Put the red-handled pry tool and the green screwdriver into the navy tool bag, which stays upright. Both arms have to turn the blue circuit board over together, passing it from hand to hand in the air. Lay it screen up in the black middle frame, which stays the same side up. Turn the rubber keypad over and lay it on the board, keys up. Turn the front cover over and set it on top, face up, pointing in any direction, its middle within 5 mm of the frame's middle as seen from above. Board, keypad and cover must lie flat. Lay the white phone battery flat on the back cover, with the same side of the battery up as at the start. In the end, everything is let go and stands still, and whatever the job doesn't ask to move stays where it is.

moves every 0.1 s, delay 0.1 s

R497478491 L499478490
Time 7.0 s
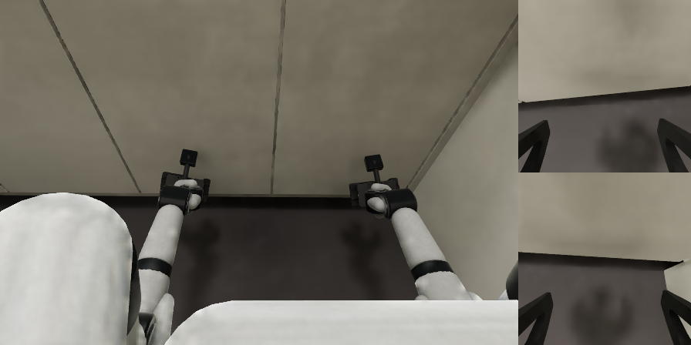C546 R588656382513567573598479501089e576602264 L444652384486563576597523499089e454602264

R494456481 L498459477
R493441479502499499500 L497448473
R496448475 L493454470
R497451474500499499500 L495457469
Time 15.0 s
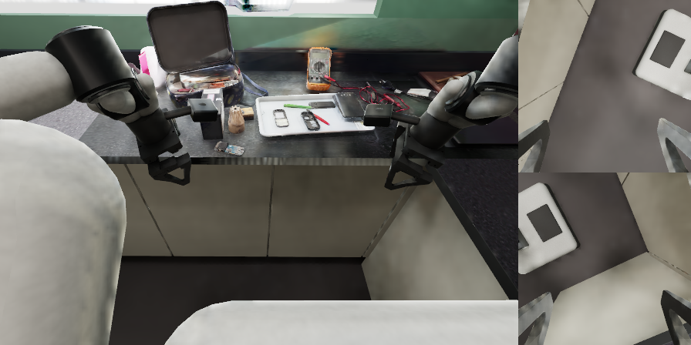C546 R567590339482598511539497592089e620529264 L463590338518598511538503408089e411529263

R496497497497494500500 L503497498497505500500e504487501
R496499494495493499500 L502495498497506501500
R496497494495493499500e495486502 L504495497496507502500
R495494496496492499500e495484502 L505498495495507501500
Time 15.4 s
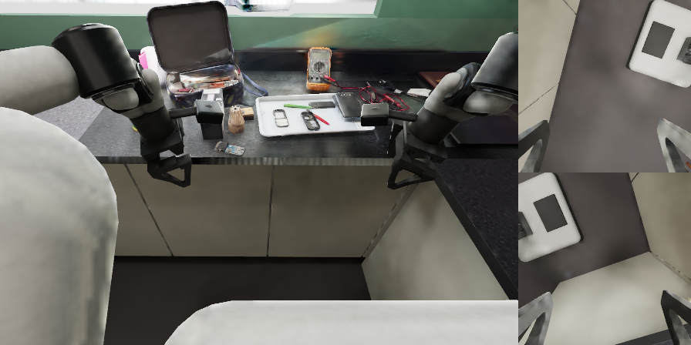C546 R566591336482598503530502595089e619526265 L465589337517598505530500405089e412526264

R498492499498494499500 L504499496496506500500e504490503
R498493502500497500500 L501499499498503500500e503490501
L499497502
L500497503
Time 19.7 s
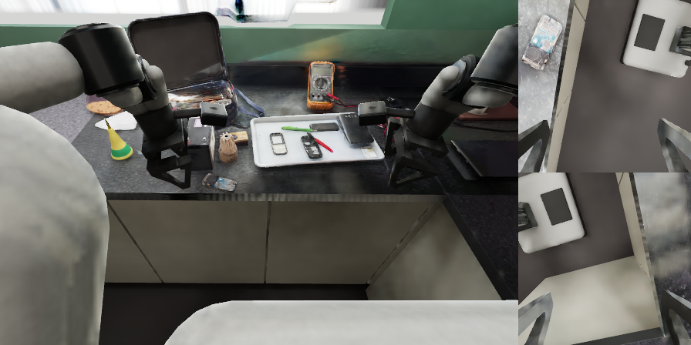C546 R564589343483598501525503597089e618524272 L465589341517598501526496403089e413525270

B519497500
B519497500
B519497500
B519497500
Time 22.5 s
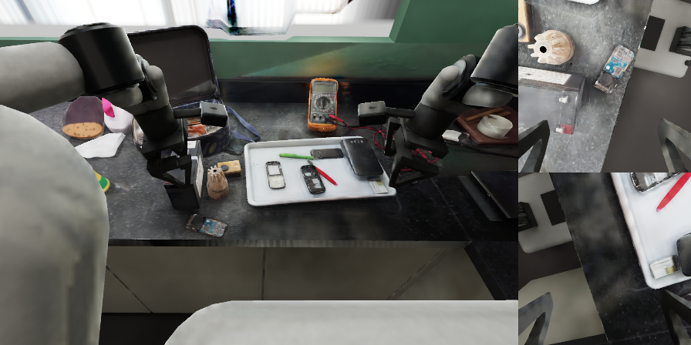C546 R567592335483598501525504597089e621527264 L468592334517598501526496403089e416527263

B519497500
B519497500
B519497500
B519497500
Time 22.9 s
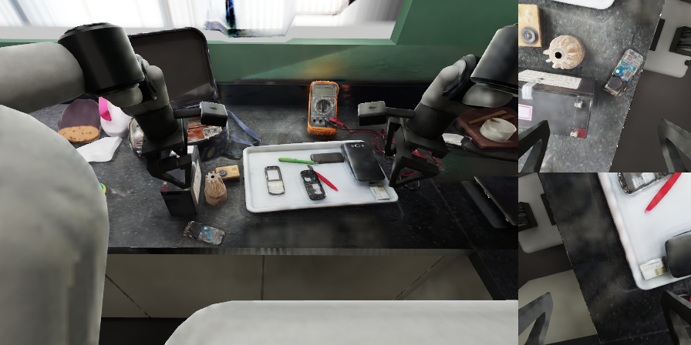C546 R567589341483598501526504597089e620524270 L468589340517598501525496403089e415524269

B520497500
B520497500
B520496500
B519496500
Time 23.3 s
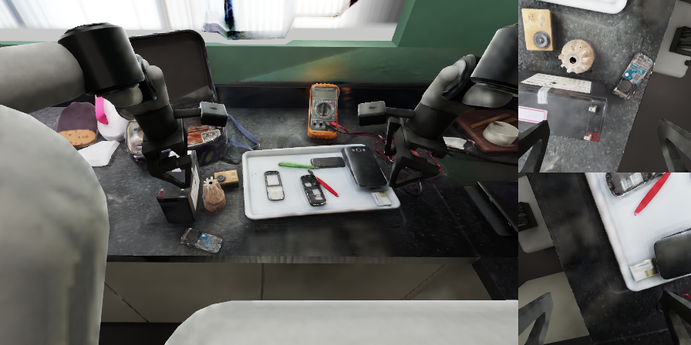C546 R566589339483598501525504597089e619524268 L466589338517598501526496403089e414525266

B519496500
B519497500
B519497500
B520497500
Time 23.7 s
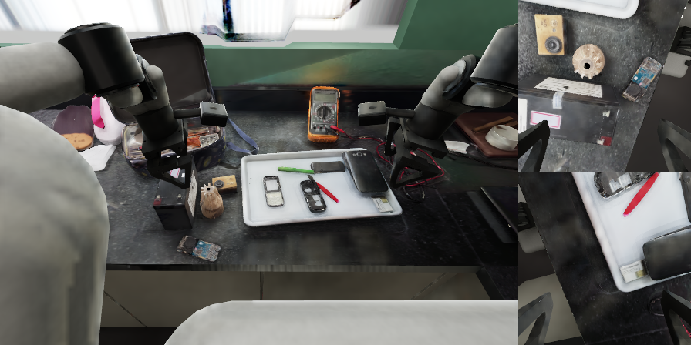C546 R564590342483598501525504597089e617525271 L465590341517598501525496403089e412526270

B520497500
B520497500
B520497500
B519496500
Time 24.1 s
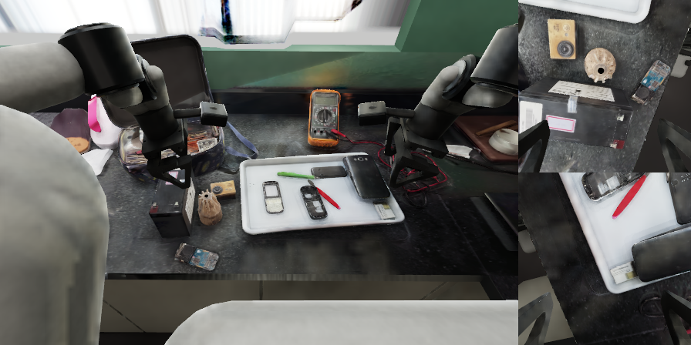C546 R565590343483598501525504597089e619525272 L466590341517598501526496404089e414525270

B519496500
B519496500
B519497500
B520497500
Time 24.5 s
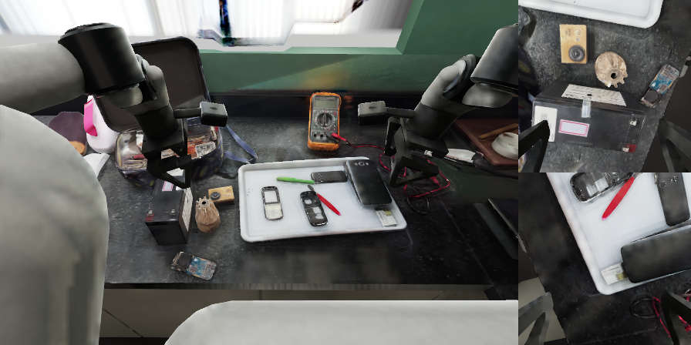C546 R566588342483598501525504597089e619523271 L467588341517598501526496403089e415524269

B515498500
B510498500
B505498500
hold
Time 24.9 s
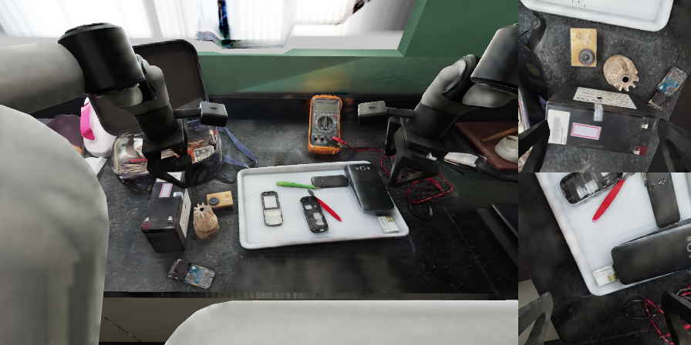C546 R563589342483598501526504597089e616524271 L464589342517598501525496403089e411525271

hold
hold
R502503499501492499460
R503506499501483499460
R507509497501481498473
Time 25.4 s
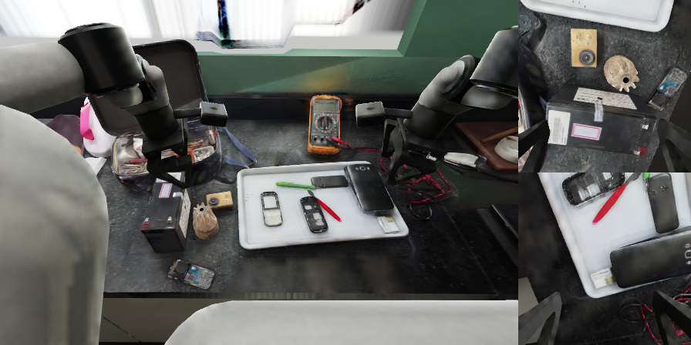C546 R562590342482598500513502599054e616524270 L464589342517598501525496403089e411525271

R509509497501482497493
R509509497501482497500
R509509497501482498500e499490493
R509510497502482498500e498490494
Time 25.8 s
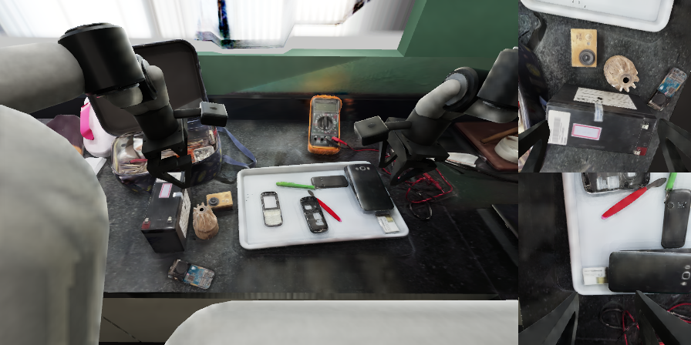C546 R563595340484599495485502599046e617523268 L464589342517598501525496403089e411525271

R510505501504482497500
R508501505505481497500
R509506501503482498500
R509508499502482498500
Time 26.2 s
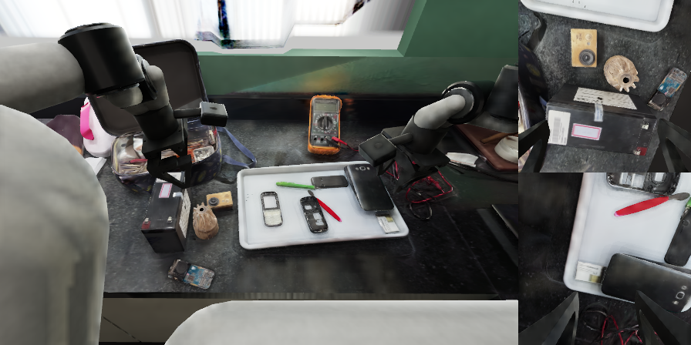C546 R565598340487599496458498591046e617522267 L464589342517598501525496403089e411525271

R510509498502482498500
R509508499502482498500
R509508500502482497500
R508508500502481497500
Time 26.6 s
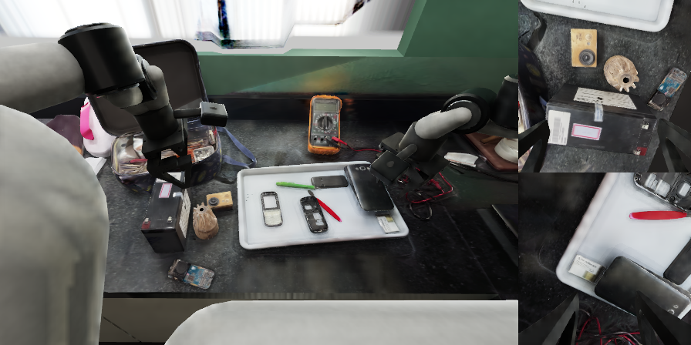C546 R567601339491599496435497576046e617524267 L464589342517598501525496403089e411525271

R506508499502481498500
R505508499502481498500
R505508500502481498500
R505507501502481499500
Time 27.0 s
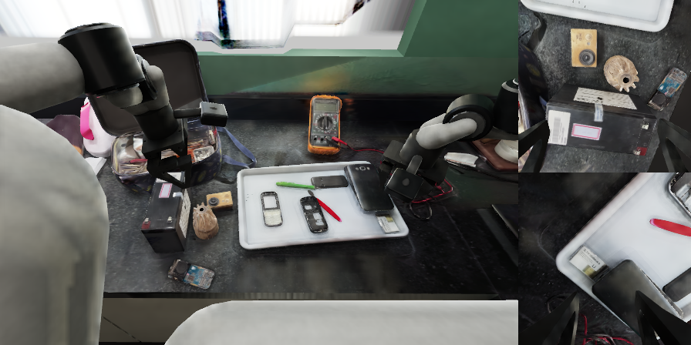C546 R569605338495600496416498555046e617527268 L464589342517598501525496403089e411525271

R504508500502481499500
R504508501503481499500
R503508500502481499500
R504508500502481499500
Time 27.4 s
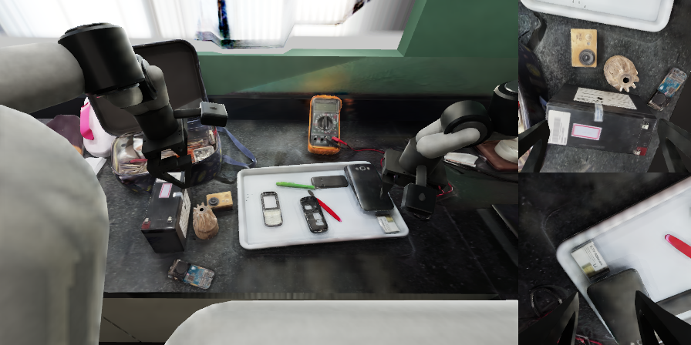C546 R571608337498600497404499529046e617531271 L464589342517598501525496403089e411525271

R503508501502481499500
R503508500502481500500
R503508500502481500500
R503510500502483499500
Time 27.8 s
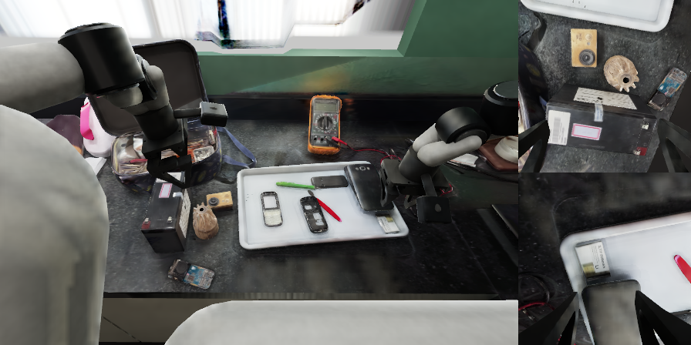C546 R572612337500600499400500501046e617535273 L464589342517598501525496403089e411525271

R501513500502486499500
R500509500501493500500
R500508500
R500507501
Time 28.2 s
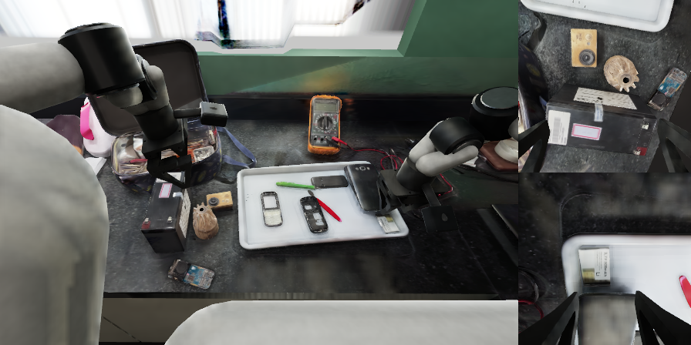C546 R573616337501600501401501489046e617539274 L464589342517598501525496403089e411525271

R500507501
R500507501
R501506502
R501507502
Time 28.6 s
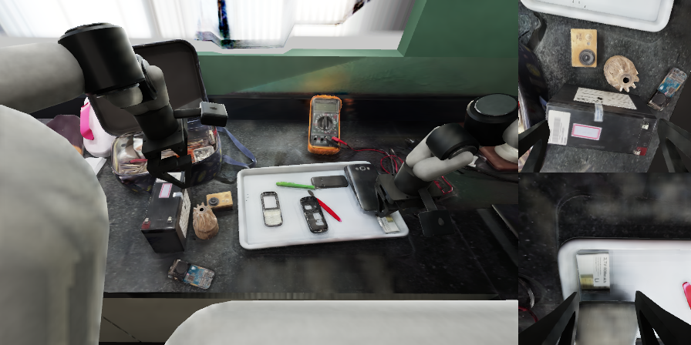C546 R573619336501600500401501489046e617541274 L464589342517598501525496403089e411525271

R501507502
R500503502
R501500502
R501498502
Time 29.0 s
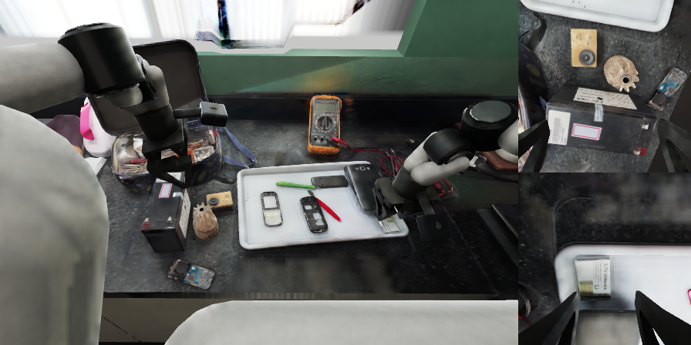C546 R573621336501600500401501489046e616543275 L464589342517598501525496403089e411525271

R501498503
R501499502
R501499502
R501498502
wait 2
